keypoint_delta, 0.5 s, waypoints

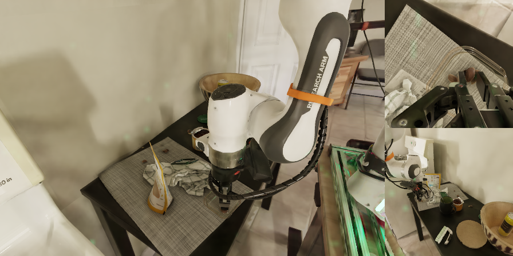R 71 510 395, 2 100 -1, -16 -1 -99, 21. Camera 542, -2 54 84, 100 4 0

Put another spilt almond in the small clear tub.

R505461502498499499499499508
